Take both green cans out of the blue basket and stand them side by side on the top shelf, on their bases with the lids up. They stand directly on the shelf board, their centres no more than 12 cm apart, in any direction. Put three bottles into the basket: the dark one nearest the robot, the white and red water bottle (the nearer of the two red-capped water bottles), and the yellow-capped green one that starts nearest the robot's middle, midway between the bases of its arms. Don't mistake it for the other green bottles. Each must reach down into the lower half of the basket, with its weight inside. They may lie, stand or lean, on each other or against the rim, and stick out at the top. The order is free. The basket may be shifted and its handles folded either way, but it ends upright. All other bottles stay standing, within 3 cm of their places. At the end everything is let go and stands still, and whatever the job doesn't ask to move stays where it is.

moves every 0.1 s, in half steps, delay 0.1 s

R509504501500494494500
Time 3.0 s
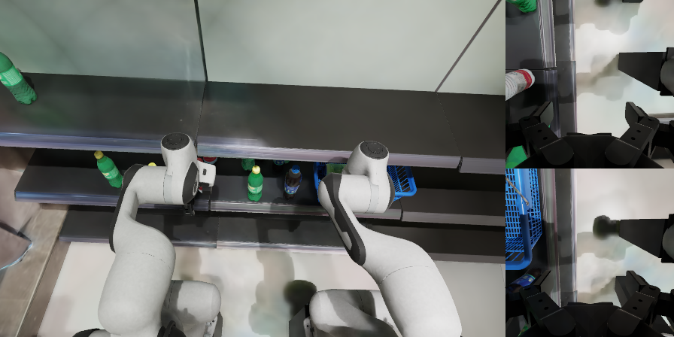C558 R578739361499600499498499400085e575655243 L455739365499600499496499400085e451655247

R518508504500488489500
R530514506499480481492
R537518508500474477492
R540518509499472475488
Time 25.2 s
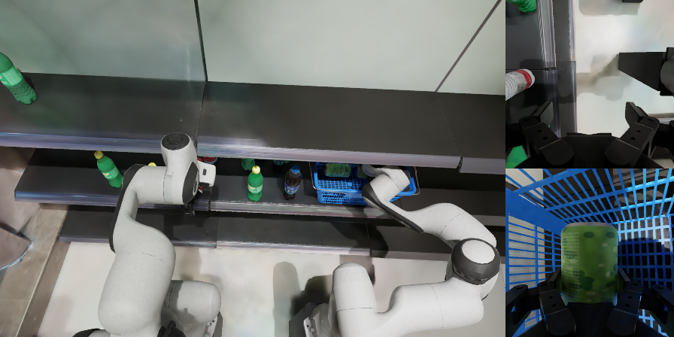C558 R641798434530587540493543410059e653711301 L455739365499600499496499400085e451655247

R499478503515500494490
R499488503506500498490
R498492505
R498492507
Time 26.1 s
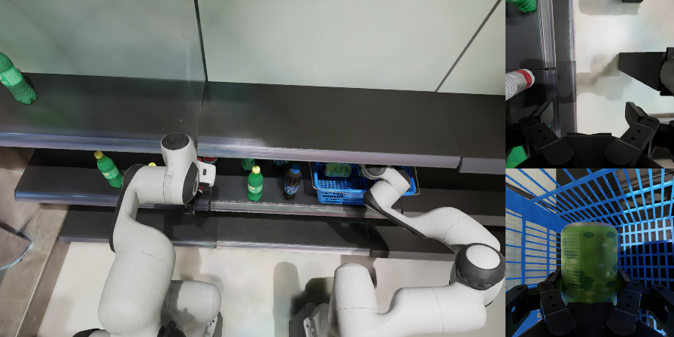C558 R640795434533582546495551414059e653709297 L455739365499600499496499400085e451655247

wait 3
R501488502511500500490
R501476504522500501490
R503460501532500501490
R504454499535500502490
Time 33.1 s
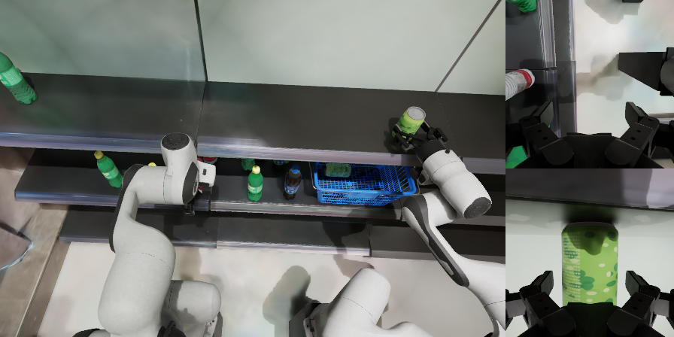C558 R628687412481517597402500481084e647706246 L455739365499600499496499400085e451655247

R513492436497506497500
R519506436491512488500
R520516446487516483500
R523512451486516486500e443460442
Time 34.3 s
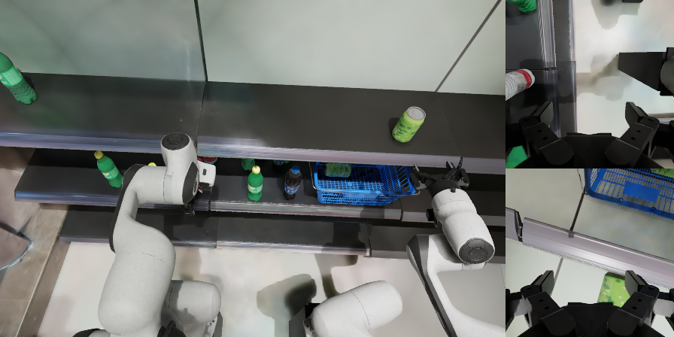C558 R644701380517535592405531506081e619701215 L455739365499600499496499400085e451655247

R523562487493510488500
R517568500493506488500
R514572508491504488500
R509566518490500491500
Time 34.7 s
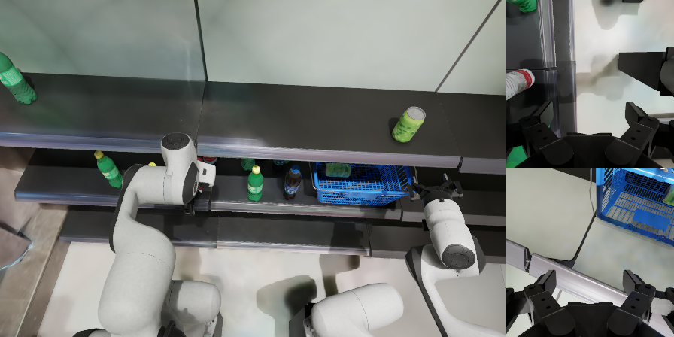C558 R648714377526538589409540509078e616699214 L455739365499600499496499400085e451655247

R505562526488496491500e550532520
R501562532488494491500e560542525
R497558539490488491500
R494554541490484491500
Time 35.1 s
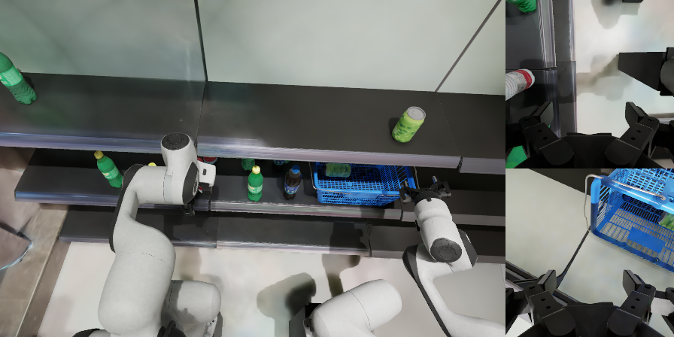C558 R648727383525543586412547502078e625702219 L455739365499600499496499400085e451655247

R489550547490478489500
R484546550491474486500e552496553
R483544553494472485500e553508557
R483542553494474485500
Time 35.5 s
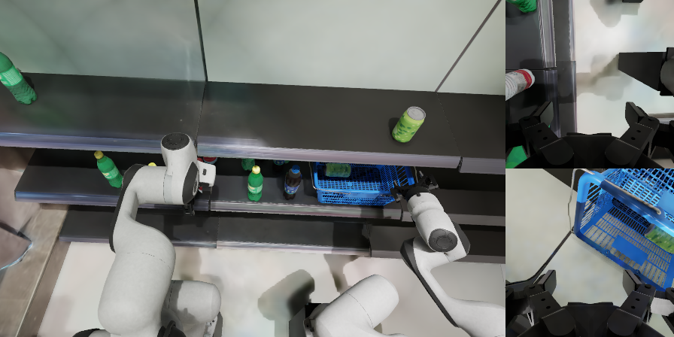C558 R644737392515548587417554484078e635702229 L455739365499600499496499400085e451655247

R482536556496476484500
R481532558498478482500
R480532561499480481500
R479536559499482481500
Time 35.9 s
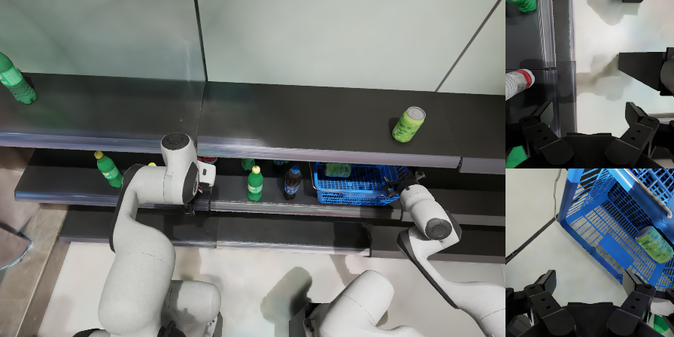C558 R639745403505549587429563469078e644704241 L455739365499600499496499400085e451655247

R481532558499484481500
R481532558498486482500
R481532558498488482500
R478532557498488482500e525528561
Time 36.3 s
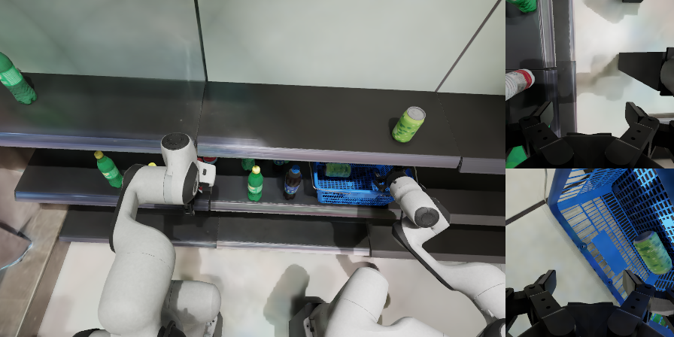C558 R634752415501550587443572460078e651707255 L455739365499600499496499400085e451655247

R480536554496490482500e522532560
R479540553495492481500
R478540551495494481500
R475542548493494481500
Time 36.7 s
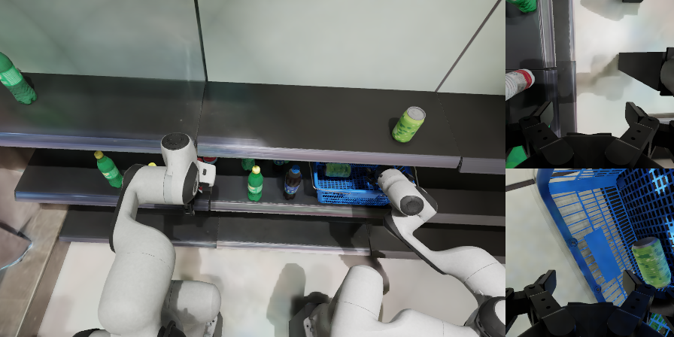C558 R628760426501553585457577453078e655711268 L455739365499600499496499400085e451655247

R475548541491494480500
R476552534491494480500
R476552528488496479500
R476558522484496480500
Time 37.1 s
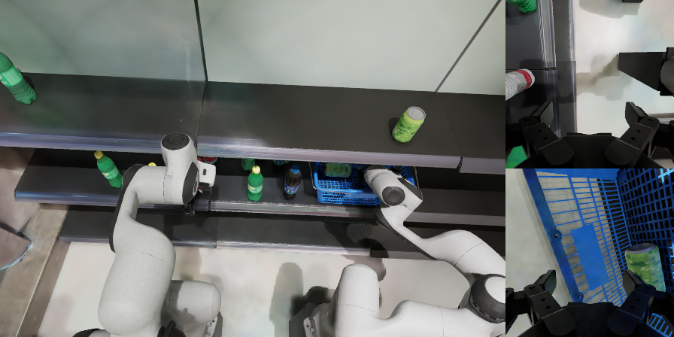C558 R622770434505558581470579446078e656711280 L455739365499600499496499400085e451655247

R475554518482498481500
R488530513490498491500
R492524507491500493500e498500522
R496526500490498491500e498500518
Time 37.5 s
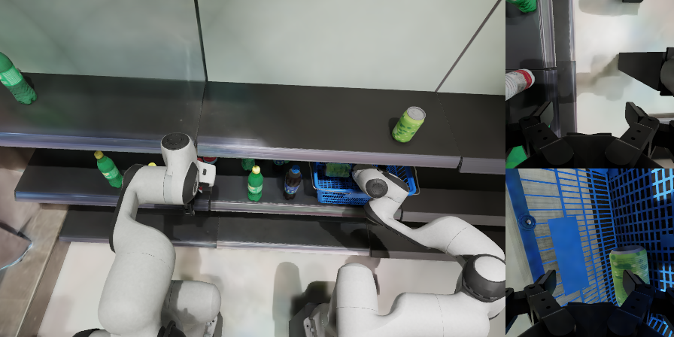C558 R617780437509565576480576438078e654709291 L455739365499600499496499400085e451655247

R485532501488498490500
R484522508489500493500
R496516506491502493500
R499512503492500495500
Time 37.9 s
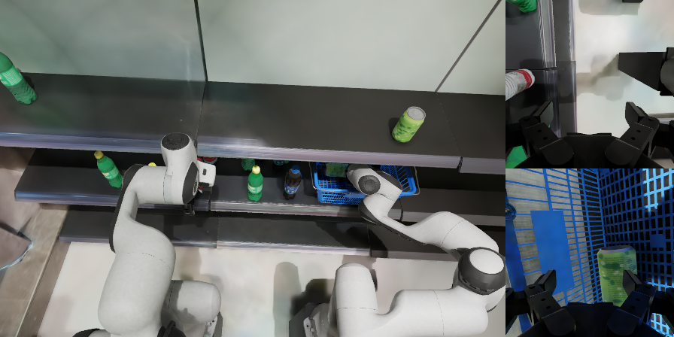C558 R614786437512570570485571431078e654709295 L455739365499600499496499400085e451655247

R497512499492500496500
R498512501492500496500
R499510503494500496500
R497510503494500496500
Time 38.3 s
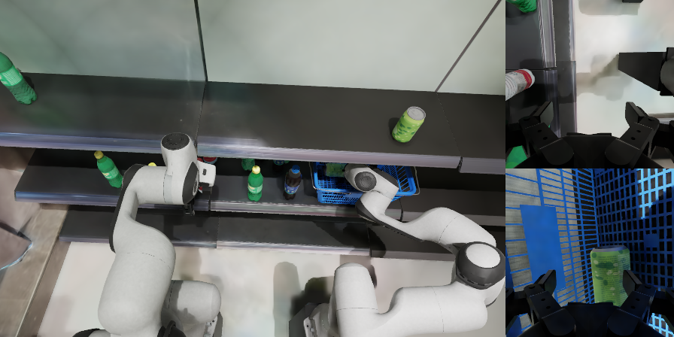C558 R612788437513574566488568428078e653707298 L455739365499600499496499400085e451655247

R501506502
hold
R506498500
R506498500
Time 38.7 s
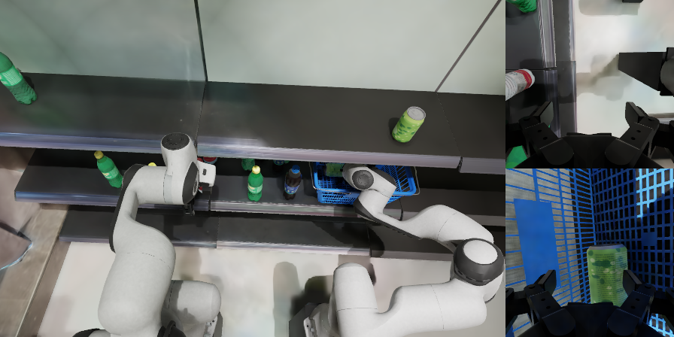C558 R611790437514575565489566426078e652706299 L455739365499600499496499400085e451655247

R504498500
R503498501
hold
hold
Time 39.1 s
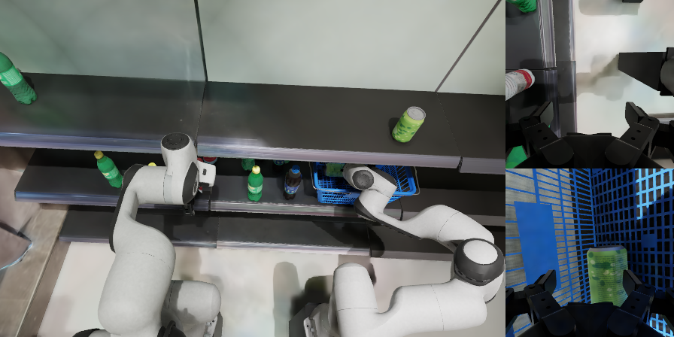C558 R612790437514575565489566426078e652706300 L455739365499600499496499400085e451655247

hold
R494510500492500496500
R487522500485500495500
R477534500474498493500
R474538503469498492500
R477536502466498495500
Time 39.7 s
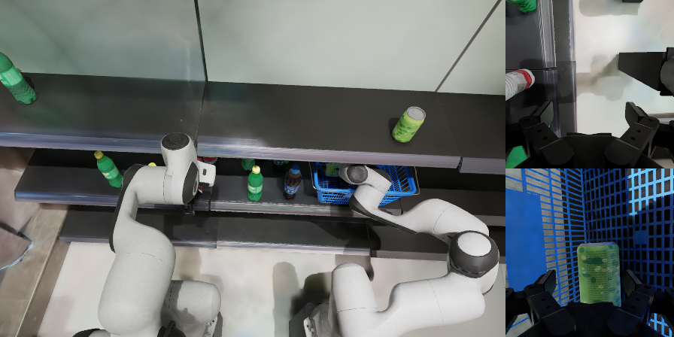C558 R609795437517581555492557418078e649704305 L455739365499600499496499400085e451655247

R481532505467496497500
R486526507470494500500
R491522510475496501500
R491520512479496501500
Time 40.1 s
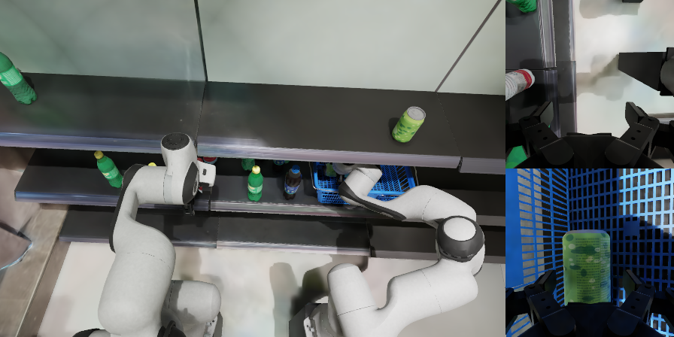C558 R605800438518591537495539408078e645704315 L455739365499600499496499400085e451655247

R495522510482496502500
R499522509488498502500
R502524506492498503500
R501518502496498501460
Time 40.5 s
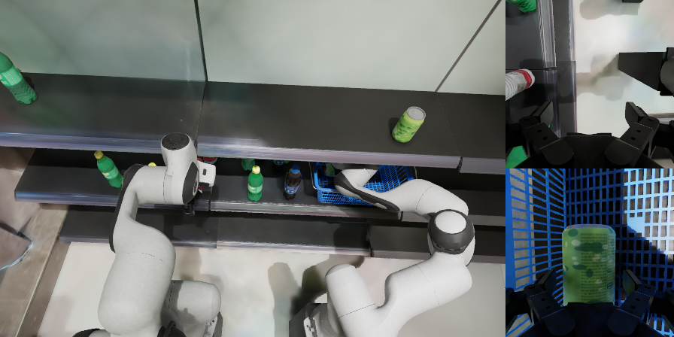C558 R605804440517594528496529404078e643706321 L455739365499600499496499400085e451655247

R498510501496500501460
R498502501498500501460
R497502499498500501460
R499504496498498501460
